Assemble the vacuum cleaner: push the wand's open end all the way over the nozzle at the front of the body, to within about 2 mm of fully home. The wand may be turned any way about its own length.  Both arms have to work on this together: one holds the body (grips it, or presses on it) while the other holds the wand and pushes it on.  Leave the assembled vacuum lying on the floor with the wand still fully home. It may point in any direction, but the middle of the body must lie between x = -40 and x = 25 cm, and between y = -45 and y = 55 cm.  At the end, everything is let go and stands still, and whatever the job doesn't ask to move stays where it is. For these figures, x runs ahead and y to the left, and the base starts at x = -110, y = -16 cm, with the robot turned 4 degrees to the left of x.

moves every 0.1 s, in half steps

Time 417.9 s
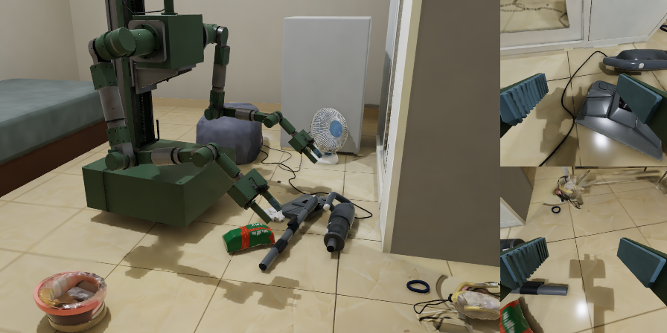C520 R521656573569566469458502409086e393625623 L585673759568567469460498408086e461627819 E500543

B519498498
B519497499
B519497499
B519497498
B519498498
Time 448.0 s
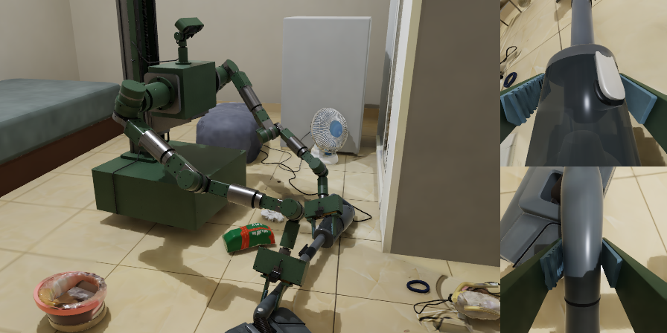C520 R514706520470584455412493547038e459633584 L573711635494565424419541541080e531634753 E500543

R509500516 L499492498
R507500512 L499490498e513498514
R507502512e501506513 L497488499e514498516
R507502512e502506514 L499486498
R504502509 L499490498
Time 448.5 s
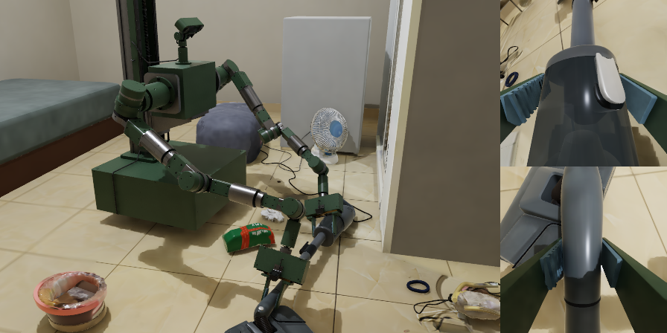C520 R515706522469584455412493547038e460633586 L573709635494565424418540541080e533634755 E500543

R503500507 L499498498
R505500507 L499504498
R505500507 L498504496
R503500507 L498504496
R503500507 L498504496
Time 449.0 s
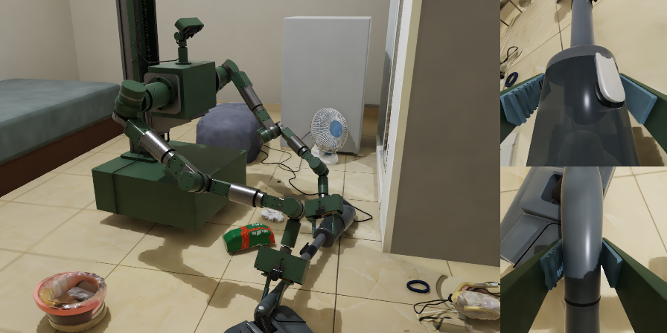C520 R515706522469583454412494547038e459633587 L574711635494565424419541541080e533634754 E500543

R506502508 L497504497
R505502507 L497502497
R505500507 L498496496
R505500511 L498490496
R505500511 L497488499e509502516
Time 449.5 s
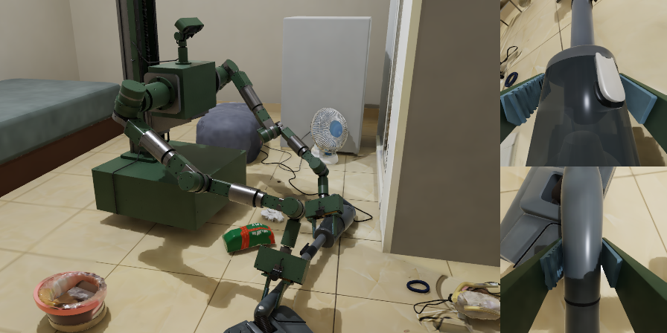C520 R515706522469583454412493547038e460633587 L574711635494565424419541541080e533633754 E500543

R506500508 L497492499
R505500507 L497496499
R505502507 L498496496
R505502507 L498496496
R505500507 L497496497
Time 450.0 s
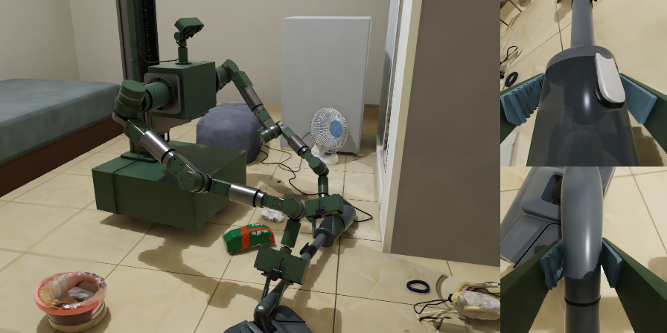C520 R515706522469583454412493547038e460633587 L574711635494565424419541541080e534633755 E500543

R506500508 L497496497
R503502507 L499496498
R503502507 L498496496
R505500507 L497496497
R505500507 L497496497
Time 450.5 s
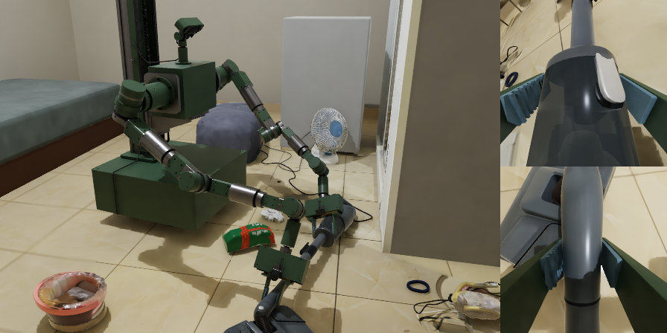C520 R515706522469583454412493547038e460633587 L574711635494565424419541541080e534633755 E500543

R505500507 L497496497
R505502507 L497496497
R505502507 L498496496
R505500507 L498496496
R503500507 L497496497
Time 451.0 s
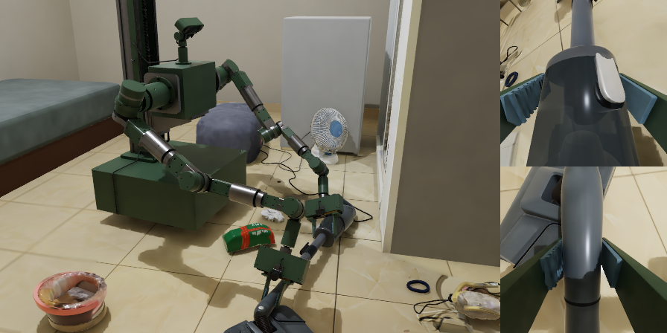C520 R515706522469583454412493547038e460633587 L574710635494565424419541541080e534633755 E500543

R503500507 L497496497
R505502507 L498496496
R505502507 L498496496
R505500507 L497496497
R505500507 L497496497
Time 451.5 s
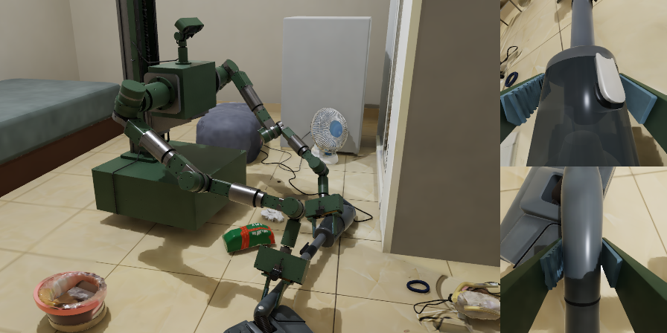C520 R515706523469583454412493547038e460633587 L574710635494565424419541541080e534633755 E500543

R505500507 L497496497
R505500507 L497496497
R502506505503500497490 L498500496
R501512502 L498502496
R501512502 L496500495
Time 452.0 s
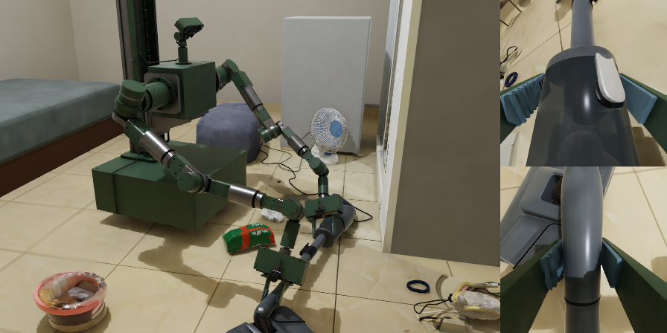C520 R515707522470584455412494547038e459634587 L574711635494565424419541542080e533633754 E500543

R501510502504500498490 L496500495
R500508500 L497502497500498500490
R500508500 L497500497
R503508501 L497502499
R501508502 L499502498500500500490
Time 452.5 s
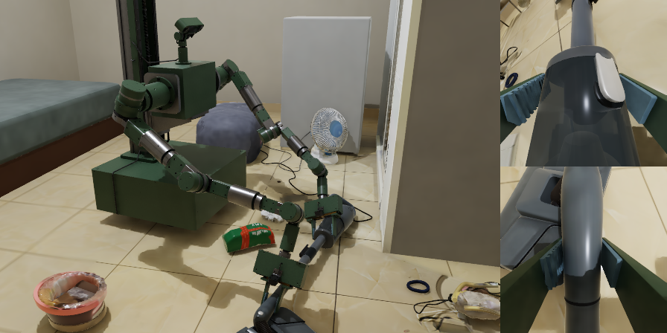C520 R514709522470585456412494547038e459633586 L573712635495565424420543542080e533633754 E500543

R500506500504500498490
R501506502 L497500497
R500506500 L497500497503500501490
R502506499 L497502499
R502506499 L499502498
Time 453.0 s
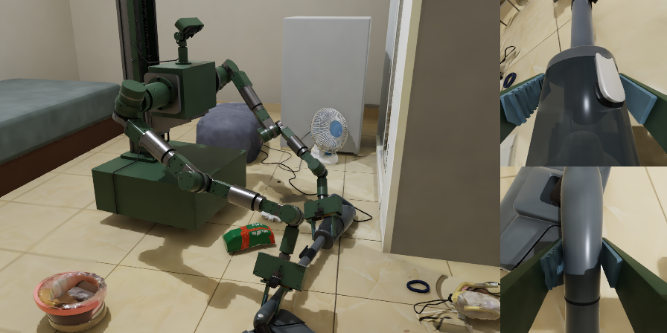C520 R514711521471586457412493547038e460633586 L573712634495566425420542542080e532632752 E500543

R499506498
R499506498 L498500496
R499506498 L497502499
hold
hold
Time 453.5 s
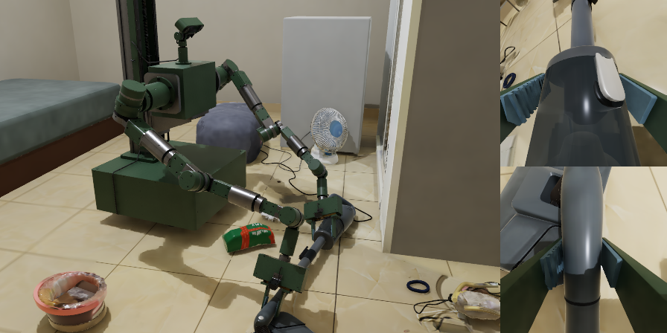C520 R515712521471586457412494546038e460632586 L573713634495566425420543542080e532632751 E500543

hold
hold
R501500502502500499523 L500498500500498500514
R501498502502500499523 L500498500500498500506
R500498500500500500513
hold
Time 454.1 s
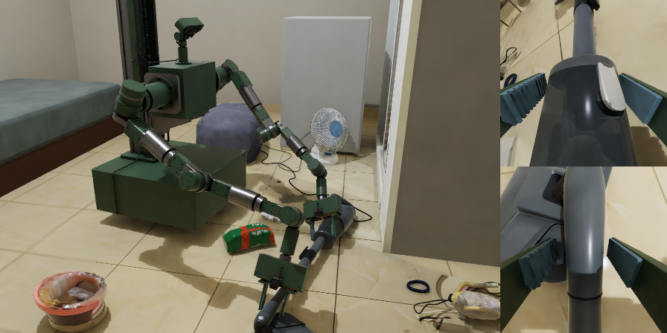C520 R516712521472586458412494546060e460632586 L572712633495565424419542541086e532632752 E500543

hold
hold
R501488502 L497488503
R502476504 L493478509
R502470505 L495476513
R502482504 L499490512
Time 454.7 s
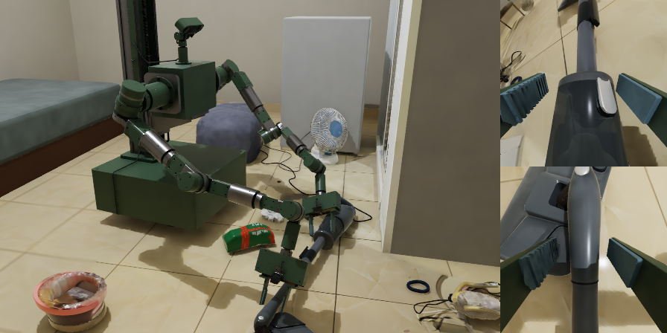C520 R517708522473586457412495546060e459633586 L571707633495564423419542540086e534635758 E500543

R501484502 L498488510
R502476504 L494480511
R502472505 L493476514
R503482503 L495488509
R503482501 L497488508e491516508
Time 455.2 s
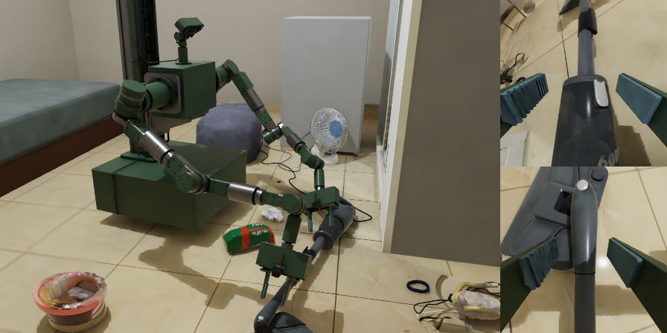C520 R517703523473586457412495546060e459633585 L570702636495564424419542541086e536638764 E500543

R502476504 L496478511e489520516
R502472505 L492476512
R502482504 L495486509
R503482503 L497486508
R503474503 L493480510
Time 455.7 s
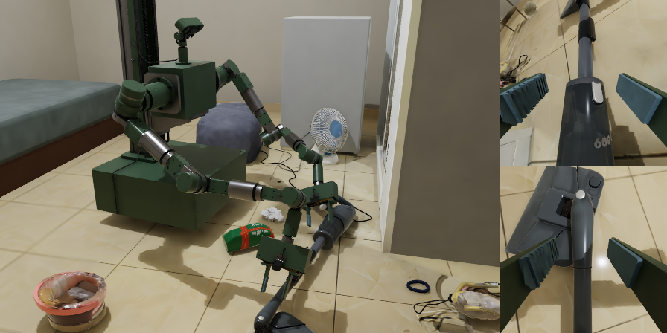C520 R517698525472586458412494546060e459633585 L568697638495564423419542541086e535641768 E500543

R503472503 L494476511
R501484502e505502511 L498486510e492510506
R501494502e503504512 L500496504e488510497
hold
hold
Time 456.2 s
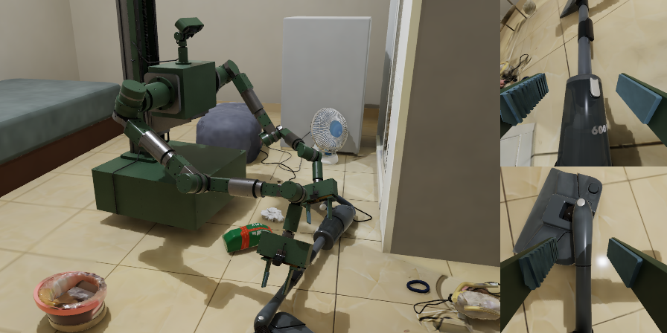C520 R518694525473587458412495547060e459633586 L568696640495565424419542541086e535643771 E500543

hold
hold
hold
hold
hold
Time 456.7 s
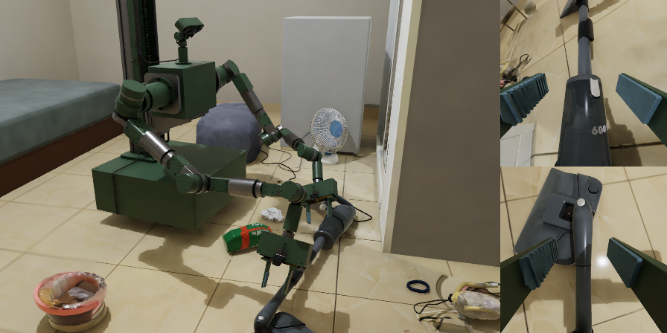C520 R518694525473587458412495547060e459633586 L568696640495565424419542541086e535643771 E500543

hold
hold
hold
hold
hold
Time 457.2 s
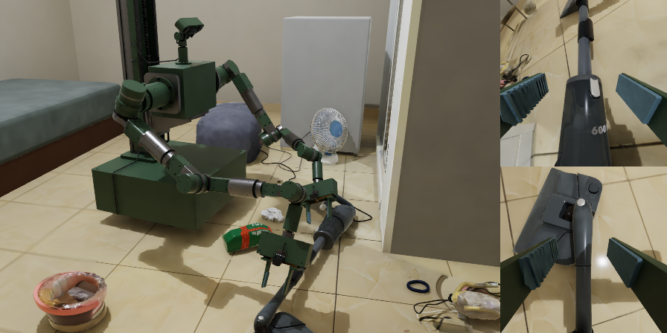C520 R518694525473587458412495547060e459633586 L568696640495565424419542541086e535643771 E500543

done
